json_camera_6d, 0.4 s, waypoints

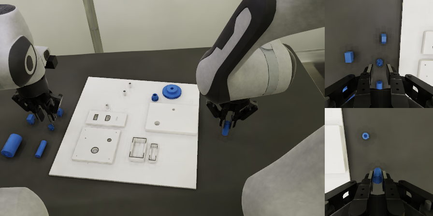R 177 38 818, 1 68 73, 99 9 -9, 15. L -329 21 849, 1 67 74, 99 7 -8, 25. Camera 702, 0 -67 -74
{"right": {"position": [0.177, 0.038, 0.818], "rotation": [0.128, -0.726, 0.676, 0.992, 0.089, -0.093], "gripper": 0.015}, "left": {"position": [-0.329, 0.021, 0.849], "rotation": [0.105, -0.737, 0.667, 0.994, 0.071, -0.078], "gripper": 0.025}}

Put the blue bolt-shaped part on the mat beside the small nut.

{"right": {"position": [0.180, 0.044, 0.836], "rotation": [0.112, -0.741, 0.663, 0.994, 0.077, -0.081], "gripper": 0.000}, "left": {"position": [-0.329, 0.021, 0.849], "rotation": [0.113, -0.730, 0.674, 0.994, 0.079, -0.081], "gripper": 0.025}}
